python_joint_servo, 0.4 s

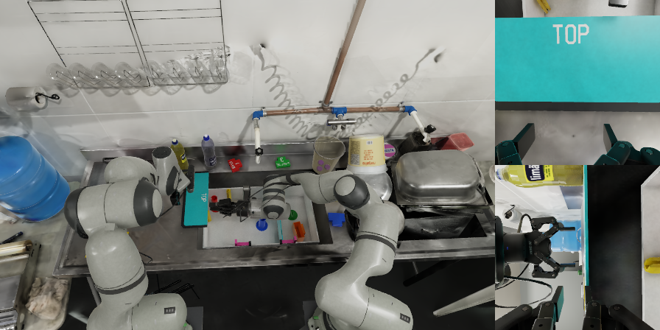R joints -24 78 48 -107 84 136 -86, 495 147 20, 13 99 0, 0 0 -100, 30. L joints 6 26 -6 -127 7 153 83, 553 304 27, 0 0 -100, -100 0 0, 84. Camera -122 16 1250, 56 -3 -83, -5 -100 0
right.servo_j([-0.421, 1.356, 0.837, -1.876, 1.459, 2.369, -1.498])
right.gripper.move(0.030)
left.servo_j([0.102, 0.460, -0.099, -2.209, 0.126, 2.677, 1.452])
left.gripper.move(0.084)

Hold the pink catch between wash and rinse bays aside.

right.servo_j([-0.368, 1.401, 0.832, -1.810, 1.468, 2.373, -1.505])
left.servo_j([0.102, 0.460, -0.099, -2.210, 0.126, 2.678, 1.452])
